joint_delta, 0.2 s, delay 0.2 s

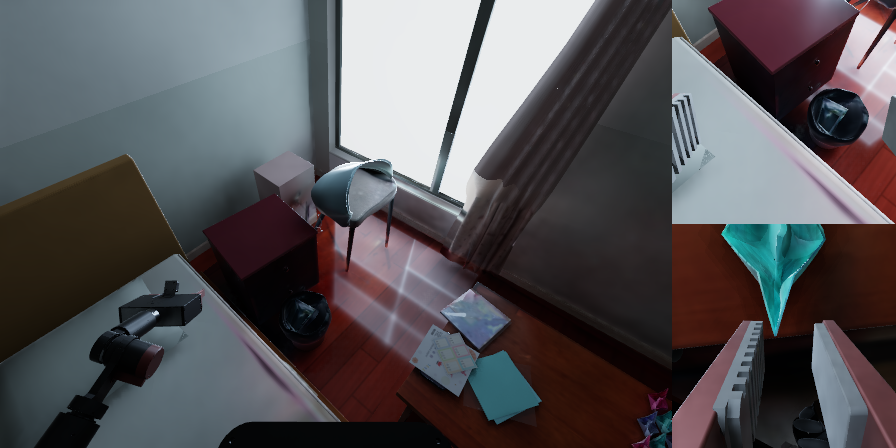R joints 73 -97 -55 -91 -6 75 12, 124 -466 60, -12 -12 -99, -70 -69 17, 18. L joints -79 -89 103 -102 15 43 -20, 551 390 217, 75 -1 -66, 1 -100 2, 70. Torso joints 308. Base. Camera 106 0 951, 69 0 -72, 0 -100 0

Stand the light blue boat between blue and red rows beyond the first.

R490497500455504535496501 B500500500
